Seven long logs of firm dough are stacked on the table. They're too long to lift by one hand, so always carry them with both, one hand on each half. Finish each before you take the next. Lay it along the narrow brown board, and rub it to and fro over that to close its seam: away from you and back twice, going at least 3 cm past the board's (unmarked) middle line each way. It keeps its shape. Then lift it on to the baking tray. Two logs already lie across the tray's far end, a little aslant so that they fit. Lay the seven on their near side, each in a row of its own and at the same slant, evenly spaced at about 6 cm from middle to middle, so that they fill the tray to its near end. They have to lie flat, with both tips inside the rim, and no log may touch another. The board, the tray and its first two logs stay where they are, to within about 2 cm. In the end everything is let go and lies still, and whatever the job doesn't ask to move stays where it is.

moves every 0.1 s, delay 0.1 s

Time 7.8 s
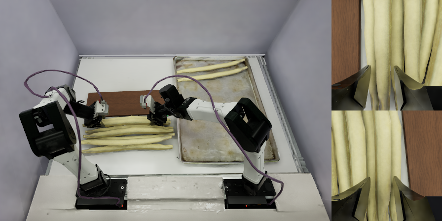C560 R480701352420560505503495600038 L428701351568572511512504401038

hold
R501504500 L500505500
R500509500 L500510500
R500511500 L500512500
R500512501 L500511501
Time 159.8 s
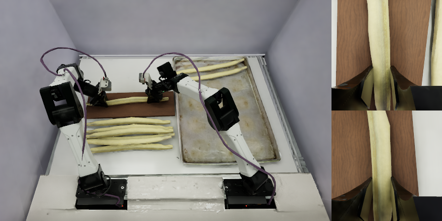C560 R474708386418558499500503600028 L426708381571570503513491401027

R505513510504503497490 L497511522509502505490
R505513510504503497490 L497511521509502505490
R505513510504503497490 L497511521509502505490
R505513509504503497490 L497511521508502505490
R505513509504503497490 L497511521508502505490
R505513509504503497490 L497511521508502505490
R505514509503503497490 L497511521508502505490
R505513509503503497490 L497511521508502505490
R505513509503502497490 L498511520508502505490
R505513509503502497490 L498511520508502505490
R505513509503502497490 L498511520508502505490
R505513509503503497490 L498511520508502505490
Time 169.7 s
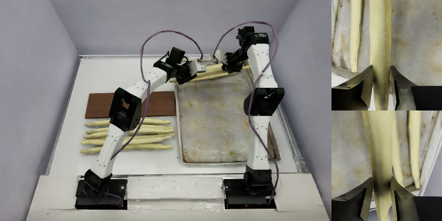C560 R581685416469592525493471596028 L532692410570561538524530408027

R535535512499498481500 L529495491498498494500
R529535512499498482500 L523496492498498495500
R526535512499498483500 L520497492498498495500
R525534511499498484500 L519497491498499495500
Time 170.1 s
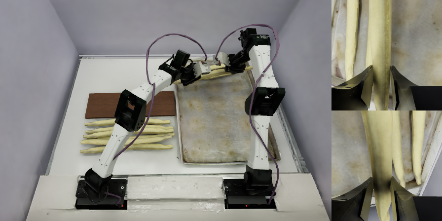C560 R585688418473593525491471595028 L537696411570560539526529408027

R525532509499498484500 L518494490498499496500
R523532508499498485500 L517494489498499496500
R522531508499498485500 L517494489498499496500
R522525508500498485500 L517491490499499495500
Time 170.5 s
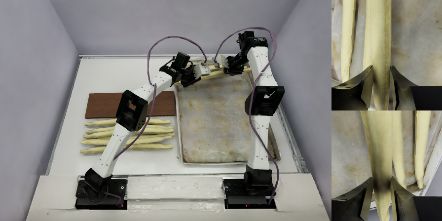C560 R585694419473593525490472596028 L537700412569561538526529408027

R521520507500498485500 L517489491499499495500
R521519506500499485500 L517490491499499495500
R521520504499499485500 L516490489499500495500
R522520503498499485500 L516490489498500495500
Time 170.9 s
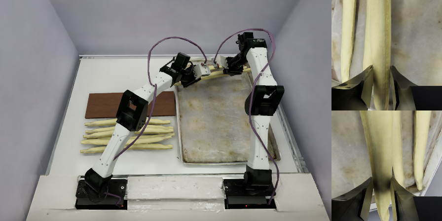C560 R586695420473593526490471595028 L537700412569560539526529408027

R522518502498499486500 L516489488498500495500
R522517502498499486500 L516489488498500495500
R522517502498499486500 L516489488498500496500
R520517502498499486500 L515489489498500496500
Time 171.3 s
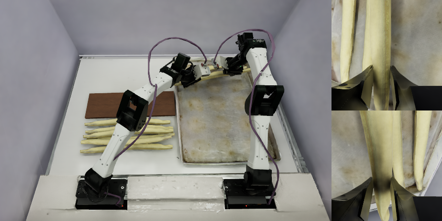C560 R586695421474593526489471595028 L538701412570560540527529408027

R519516501498500487500 L512488490498500497500
R516512500498501489500 L509488492499501497500
R513506500499501492500 L505488496
R509501500500501495500 L501489500
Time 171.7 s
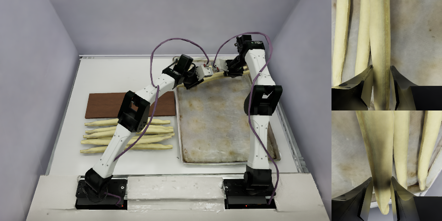C560 R590699421481595524485473595028 L541701409571559538529525408027

R506498500501501496500 L498490501
R503498500 L496491502
R503497499 L496492502
R502492499 L495492502
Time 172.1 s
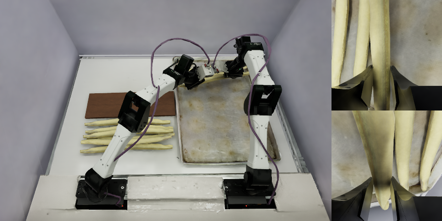C560 R591702421484596523485474595028 L542700409572558537528524407027

R501490499 L495492503
R501489499 L494493503
R501490498 L494496503
R501490498 L496499502
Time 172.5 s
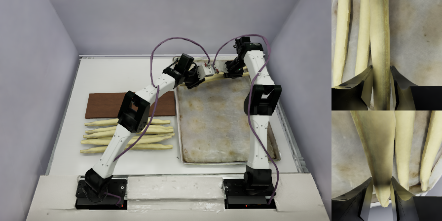C560 R591702421484596524485474595028 L543698409573557537527525407027

R501492497 L496501501
R501494498 L496504501
R501497497 L497506501
R501498497 L497507501
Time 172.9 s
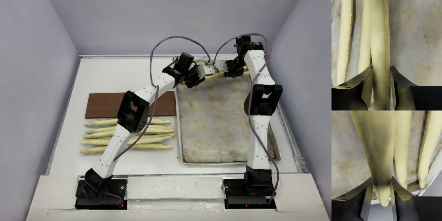C560 R591700422485596525485473595028 L543696409573557537527526407027

R501498497 L497507501
R501498498 L497507501
R500499498 L497507501
R500498498 L497507501
R500498499 L497506501
R500498499 L497506501
R500498499 L497506501
R500498500 L498505501
R500498501 L498505501
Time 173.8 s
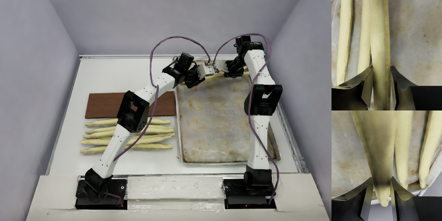C560 R591700421485596524485474595028 L543697408573557537527526407027

R500498501 L498505501
R500498501 L498505501
L498505501
L498504501
L498504501
L499504501
L499504501
L499504501
R505501499500501501506 L504506502499499501506
R511503498 L510508503
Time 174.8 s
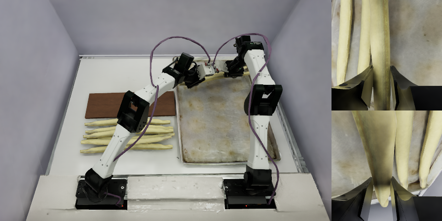C560 R591700421485596524485474595028 L542697408573557537526527407027

R509508498 L510513502
R508515497 L509519501
R504525497 L505528499
R502529499 L504532500
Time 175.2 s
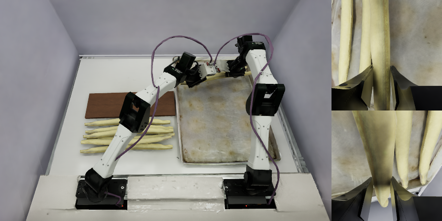C560 R592699420486596525486473595028 L544697409572558537525528407027

R502530500 L504533501
R503527501 L504530502
R504521502 L505526503
R504518502 L506523504
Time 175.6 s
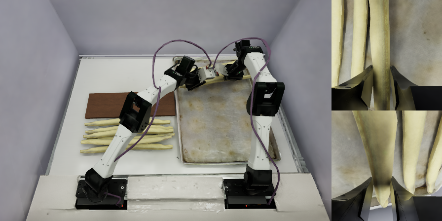C560 R592706420485596523486474596028 L543703408572560536525526407027

R504517502 L505522503
R504516501 L505521503
R504516501 L505521502
R504516500 L505520502
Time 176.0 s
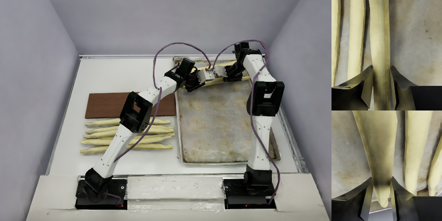C560 R592709420485596524486474595028 L543706408571560537525527407027

R504513500 L505518502
R504512500 L505517502
R504510500499500501519 L505515502499499498520
R504510500499500501519 L505514501499499498520
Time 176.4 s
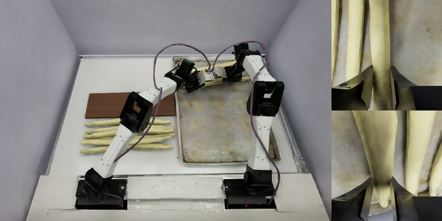C560 R592710420485596524485473595029 L543707409571560537526528407028

R503510499499500501515 L505514500499499498516
R501510500 L507516496497501498500
R499510500 L507518494496501498500
R498510500 L506518494496501498500
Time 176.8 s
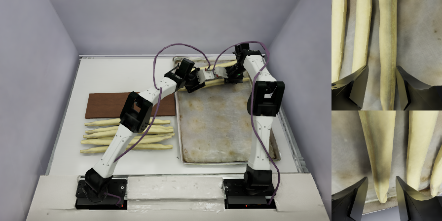C560 R594710420487596525485474595046 L543706411570558541528530409046

R497510500 L505516493496501499500
R496510499 L503511493496501500500
R496510498 L502504493497501500500
R497510497 L500504494497501500500
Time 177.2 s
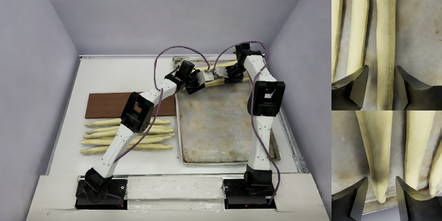C560 R594710421486596526485472595046 L544709411571557541529529409046

R498509497 L500504495
R499507498 L499504495
R499506498 L499504495
R500506498 L498504496
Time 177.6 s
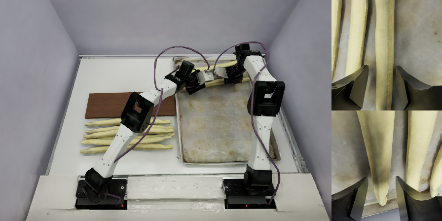C560 R593710420485596525485473595046 L544709411572557540528528408046

R500506498 L498504496
R500505499 L498504496
R500504499 L498504496
R500504500 L498504496
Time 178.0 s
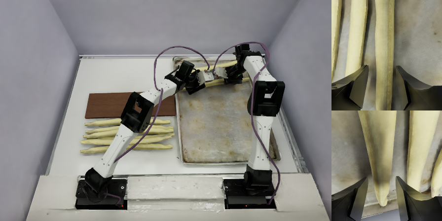C560 R593711420485596525485473595046 L544709411572556540528528408046

R500504500 L498504496
R500504500 L498504497
R500503500 L498503496
L498503497
L498504497
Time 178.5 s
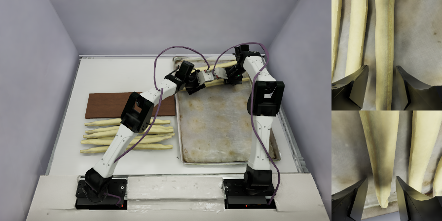C560 R593712420485596524486474595046 L544709411572556540528528408046

L498504497
R500491498 L499496495
R501484496 L499488493
R501475493 L500479490
R501467491 L502470490
R502453488 L506456490
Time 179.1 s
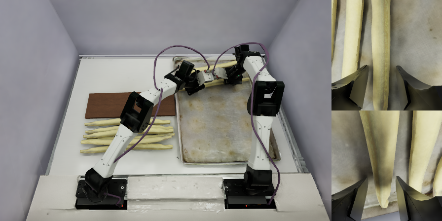C560 R593712420485596524486474595046 L543710409571559538528526408046

R503439487 L509441492504500498500
R499431489504500501500 L507428495505500497500
R499436492505500500500 L507429500507499495500
R495437493505499501500 L505418504509499493500
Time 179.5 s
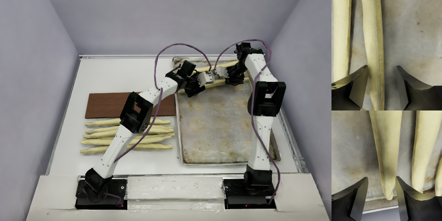C560 R593708416485597519486479597046 L542709404568566533526521406046

R496451494504499501495 L507422510512499491495
R496461495503499501495 L509427515513499490495
R496472494502499501493 L512431519515499489493
R487471488501499503500 L504430515515500490500
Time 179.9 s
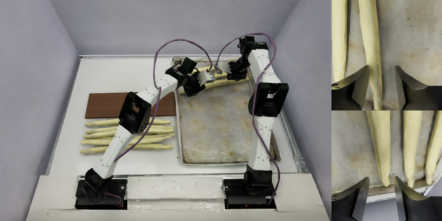C560 R593698416484596521486477596041 L540704399565570529525516404042

R478468484502498504500 L495426509514500490500
R480468485502499504500 L496426510514500490500
R484467488503499503500 L501428516516501489500
R475466488504499505500 L497434515516501489500
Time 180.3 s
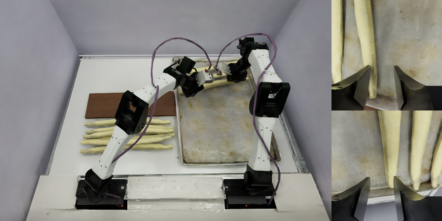C560 R592698412483597517486480597039 L537701395563573527524514404039

R466471478502499507500 L484448507513502491500
R458473471501499508500 L474452501512502493500
R452470471502498509500 L472444505515502491500
R452469475504499510500 L475440509518503490500
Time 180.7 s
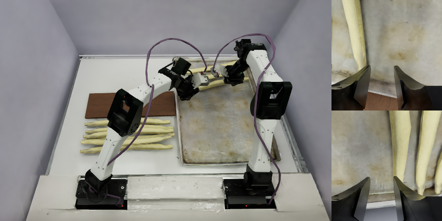C560 R584696405478597513485483597039 L528700388562576521523509403039

R454473475503499511500 L478443509518504490500
R456477473502500511500 L478449507517504491500
R456479473502500511500 L477455506516504492500
R455480472501500511500 L476459505515504492500
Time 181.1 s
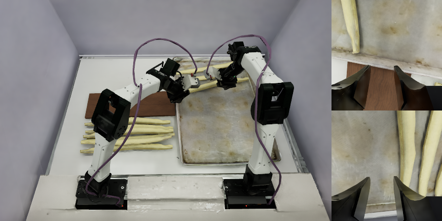C560 R572694397470595511484484597039 L517696381561577519522507403039

R453479472502500511500 L475460506516504493500
R453478472502500512500 L475461506516504493500
R454479471501501512500 L475462504515505494500
R455479471501501512500 L474464503514505494500
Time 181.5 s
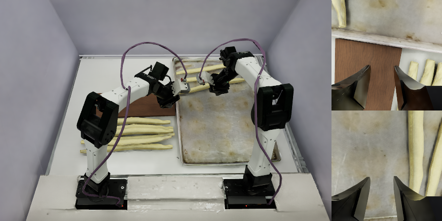C560 R560694388463593507484486598039 L505696373560578516520505402039

R455480471501501512500 L473467502513505495500
R455481470500500512500 L471471500512505496500
R454481469500500512500 L470473498512505497500
R454481470500501513500 L470475497512506497500
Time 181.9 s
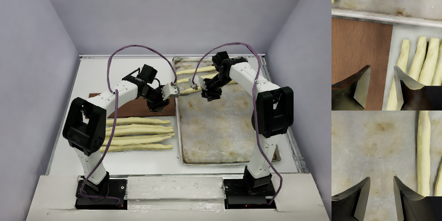C560 R550694381457590504484488598039 L495694367560579514518504402039

R455482469500501513500 L470476497511506497500
R455482469500501513500 L470477498511506498500
R455482470500501513500 L469479498511506498500
R455482470499501513500 L469481496511506499500
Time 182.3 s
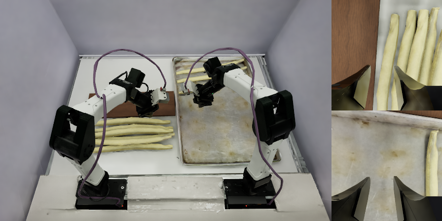C560 R536694370449586501484490598039 L482693359558581510515502401039

R455483470499501514500 L468482495510507499500
R455483470499501514500 L468483495510507499500
R455483470499501514500 L468484495510507499500
R455482470499501514500 L467487493510507500500
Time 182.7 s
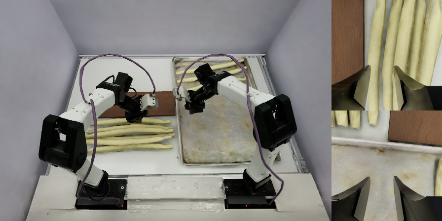C560 R525694361443582497485492598039 L470693351556582506512499401039

R454481470499501514500 L467487493509507500500
R455481470499501514500 L467488494509507501500
R455481470499501515500 L466489494509507501500
R455481470499501515500 L465491492509508501500
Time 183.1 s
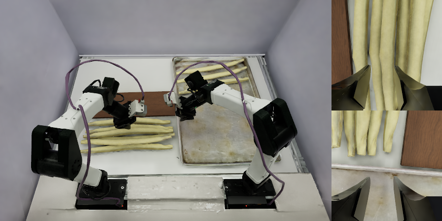C560 R513694352436577494485495599039 L459693343554584503510497401039

R456481471499502515500 L464491491509508502500
R454480471499502515500 L463492491509508502500
R454480471499502516500 L463493491509508503500
R455479472499501516500 L462494491508508504500
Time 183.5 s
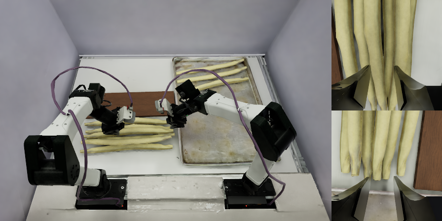C560 R501695343431572492485497599039 L448693336553585500507495400039

R456479473499501516500 L462497491508509505500
R459479476499501515500 L463498493508509506500
R467480481500501513500 L469499496508508506500
R472484484500502512500 L473501499508508506500
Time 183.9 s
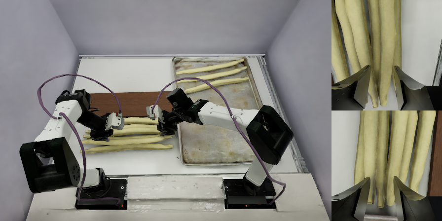C560 R491695336425566490486498599039 L439693330553585498505494400039

R477488487500502510500 L476502503508507506500
R480491488500501509500 L476502504508506506500
R482492490500501508500 L478502506508505506500
R485494492501501507500 L480501508508505505500
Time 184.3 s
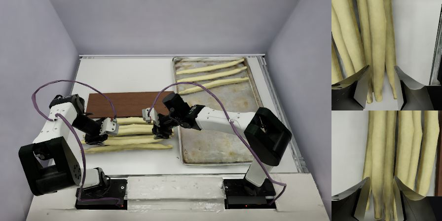C560 R484694331421560490487499599039 L433695325552585495501494400039

R489496494500501505500 L483500510508504505500
R491500495500501504500 L485501511508504505500
R492503496500501504500 L487504511507503505500
R493505496501500503500 L487506512507503505500
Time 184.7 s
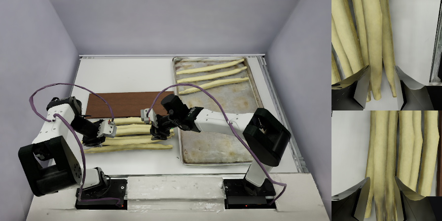C560 R482694330419557490487499599039 L431696324551586494499494400039

R494506495501500503500 L486506514508502505500
R494503495501500503500 L486503517509502505500
R495499496501500503500 L486502519509502505500
R495497496501500503500 L486500520509502505500
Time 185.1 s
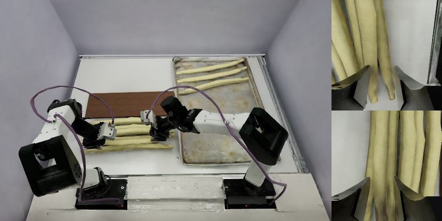C560 R481696330419557490487500599039 L431698322552585493498493400039

R496497497501500503500 L487500520509502505500
R496497497 L487500519509502505500
R496497496 L487500519509502505500
R497498496 L488499518508501505500
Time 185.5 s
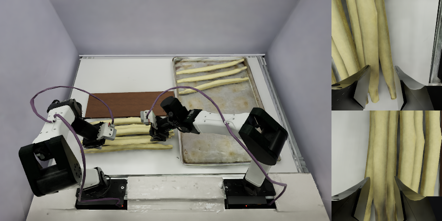C560 R481696330418556490487499599039 L431698323551586494498494400039

R497497498 L491498514506501504500
R499496500 L494497511504501502500
R499496501 L497497507503500501500
R500497501 L499498504
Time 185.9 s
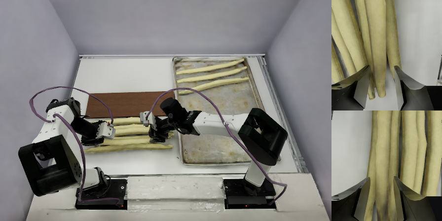C560 R480696329417555490487499599039 L428698326548588498497500400039

R501498501
R501498501
R501498501
R501498501
R501498501
R501498501
R501498501
R501498501
R501498500
R501498501
R500504500 L501505500
R500509500 L501511501
R500515500 L501516501
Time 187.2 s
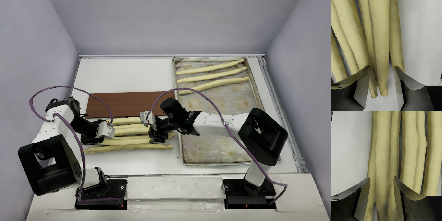C560 R480697329417555490487499599039 L428698327547588499497501400039

R499517501 L501521500
R497518502 L502523497
R497516503 L502519497
R497518503 L502516498
